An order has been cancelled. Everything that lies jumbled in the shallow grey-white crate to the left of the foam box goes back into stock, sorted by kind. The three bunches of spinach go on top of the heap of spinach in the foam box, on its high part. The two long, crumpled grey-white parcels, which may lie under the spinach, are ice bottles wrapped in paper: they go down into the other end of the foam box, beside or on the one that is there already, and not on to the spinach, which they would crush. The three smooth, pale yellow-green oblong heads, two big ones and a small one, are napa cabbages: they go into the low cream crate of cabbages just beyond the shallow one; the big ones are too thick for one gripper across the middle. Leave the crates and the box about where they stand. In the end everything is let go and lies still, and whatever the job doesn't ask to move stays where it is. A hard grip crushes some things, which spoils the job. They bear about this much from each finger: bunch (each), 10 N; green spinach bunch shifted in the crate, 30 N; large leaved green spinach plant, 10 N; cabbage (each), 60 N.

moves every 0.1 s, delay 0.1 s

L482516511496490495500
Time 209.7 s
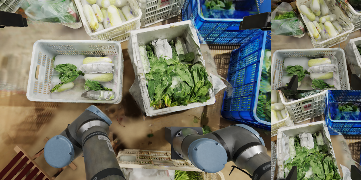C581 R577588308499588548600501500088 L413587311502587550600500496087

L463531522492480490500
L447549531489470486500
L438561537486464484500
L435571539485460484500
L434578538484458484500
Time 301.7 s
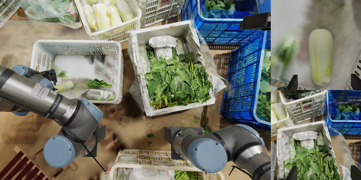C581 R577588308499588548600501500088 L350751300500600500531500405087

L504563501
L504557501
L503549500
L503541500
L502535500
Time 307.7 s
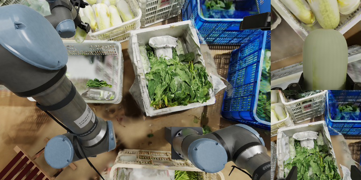C581 R577588308499588548600501500088 L417699378499599512596505471063

L575502588504467498490
L574502588504467498490
L574502588504467498490
L574502588504468498490
L573506586504467499490
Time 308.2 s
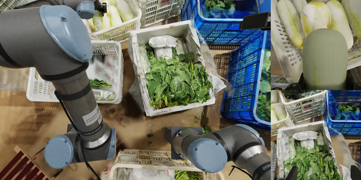C581 R577588308499588548600501500088 L439699404496599515600503505064

L573510584504466499490
L566527576504469499490
L560543569504472499490
L546566552503480499490
L534585538502487499490
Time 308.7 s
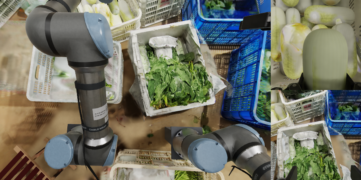C581 R577588308499588548600501500088 L459704428492598517593501537064

L521588523501493499490
L512585513500497500490
L506570506
L503557503
L501545501
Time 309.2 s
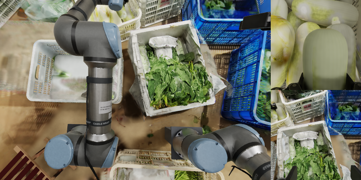C581 R577588308499588548600501500088 L466727435491598518589500545064

L500537501
L500526500
L500517500
L500511500
L500506500
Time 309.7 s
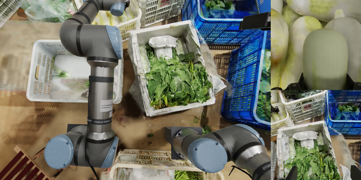C581 R577588308499588548600501500088 L466737436491598517589501545064

L500504501
L500503501
hold
hold
hold
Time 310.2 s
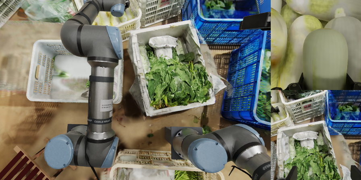C581 R577588308499588548600501500088 L466738436491598518589501545064

hold
hold
L500499499500500500514
L500499499500500500513
L500499499500500500513
L500499499500500500513
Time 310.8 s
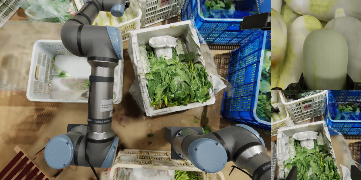C581 R577588308499588548600501500088 L466738436491598518589501545065

L500498500500500500509
L500498500
hold
hold
hold
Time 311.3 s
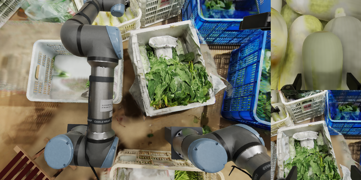C581 R577588308499588548600501500088 L466738436491598518589501545076

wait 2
L503473495
L505446489
L504423477
L502408466
L495414453500509500500
L489424443499519500500
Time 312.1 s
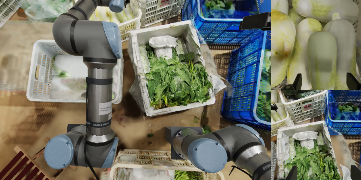C581 R577588308499588548600501500088 L467722431491598517590501545076

L482442433499530499500
L475457426498538499500
L469472417498543499500
L464482411497546500500
L461489406497548500500
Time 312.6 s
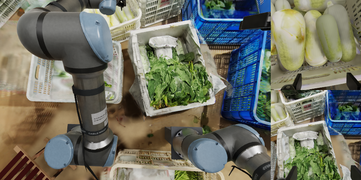C581 R577588308499588548600501500088 L461705411496598518599501516076

L460493403497549500500
L459495402498549500500
L459496402498549499500
L459496401498549499500
L459496401497549499500
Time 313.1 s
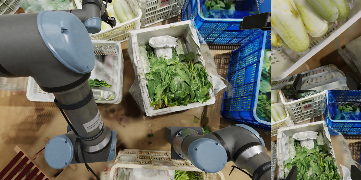C581 R577588308499588548600501500088 L449702383505599514594500465076

L459496401497549499500
L459496401497549500500
L458497401497548500500
L458497401497548499500
L459499403497548499500
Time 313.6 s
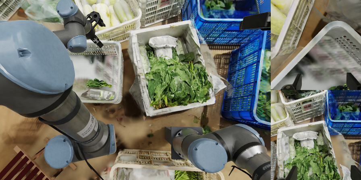C581 R577588308499588548600501500088 L436701353511599507565498424076

L461500404497549499500
L465508411497549499500
L469516417497549499500
L475536426498540500500
L480554432498531500500
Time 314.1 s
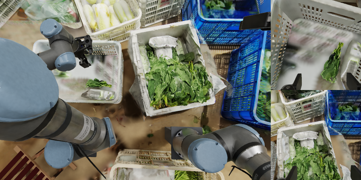C581 R577588308499588548600501500088 L425702326512599498520495402076

L489575448499520500500
L497592459499511500500
L504603472499506499500
L509609480
L508585487
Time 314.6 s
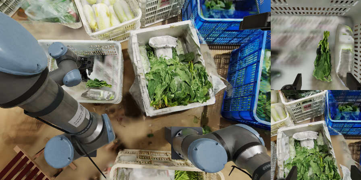C581 R577588308499588548600501500088 L421724312512599494498494400076

L507560491
L505535495
L503518498
L502509499
L501504500
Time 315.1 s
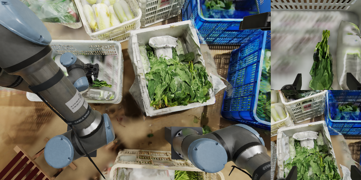C581 R577588308499588548600501500088 L423742309512599493497494400076

L500502500
hold
hold
hold
hold
L507520499500499501479
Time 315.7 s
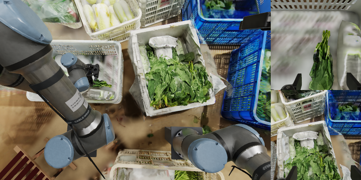C581 R577588308499588548600501500088 L423743309512599494497494400076

L514542498499499501479
L516553497499499501479
L517558496
L513551495499500500493
L510543496
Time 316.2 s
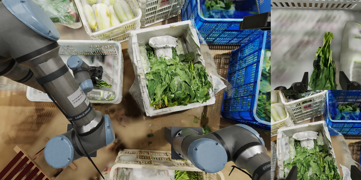C581 R577588308499588548600501500088 L427753308512599493498493400055

L507535496
L505530497
L505528497
L504526498
L503520498
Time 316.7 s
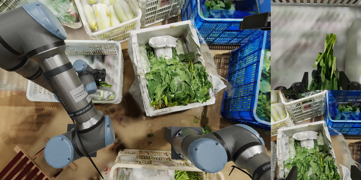C581 R577588308499588548600501500088 L429764307512599493498493400055

L502513499
L502508499
L501504499
L501502499
hold
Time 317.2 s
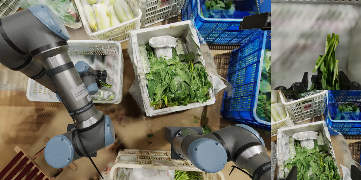C581 R577588308499588548600501500088 L429768307512599493498493400055

hold
hold
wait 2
L500500500500500500483
L500500500500500500483
L500500500500500500483
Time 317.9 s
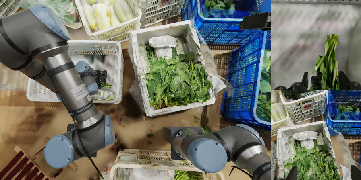C581 R577588308499588548600501500088 L429768307512599493498493400055

hold
hold
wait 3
L500496500
L500493501
L500486501
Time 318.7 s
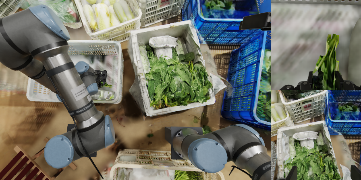C581 R577588308499588548600501500088 L429768307512599493498493400039

L500480503
L500469503
L500460503
L500449502
L500440502
